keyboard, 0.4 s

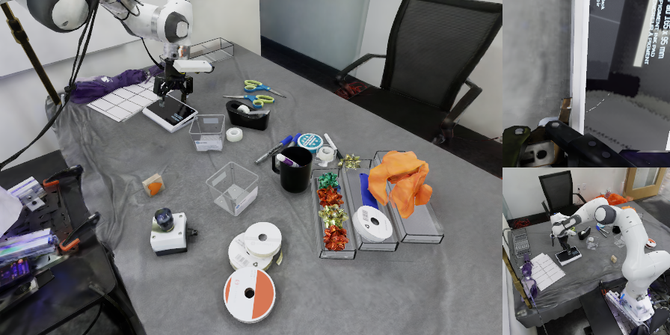R -317 578 966, -23 93 -27, -64 -36 -68, 89. Camera 612, -3 68 73, 100 5 0

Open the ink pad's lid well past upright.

> a3 r16 s3 x1
